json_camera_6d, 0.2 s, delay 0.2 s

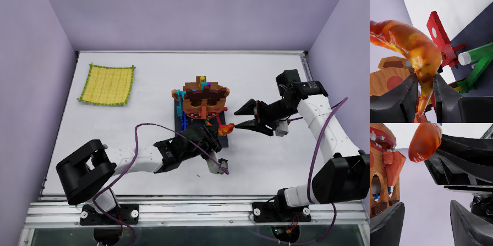R 180 -10 847, -66 34 67, -5 87 -49, 44. L 107 29 915, 77 -20 60, -34 67 66, 17. Camera 954, 1 -49 -87
{"right": {"position": [0.180, -0.010, 0.847], "rotation": [0.751, 0.360, 0.553, -0.053, 0.868, -0.493], "gripper": 0.044}, "left": {"position": [0.107, 0.029, 0.915], "rotation": [0.534, 0.718, -0.446, -0.341, 0.666, 0.664], "gripper": 0.017}}

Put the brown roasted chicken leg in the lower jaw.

{"right": {"position": [0.179, -0.010, 0.845], "rotation": [0.744, 0.364, 0.560, -0.051, 0.867, -0.495], "gripper": 0.044}, "left": {"position": [0.120, 0.017, 0.879], "rotation": [0.463, 0.819, -0.338, -0.260, 0.490, 0.832], "gripper": 0.000}}
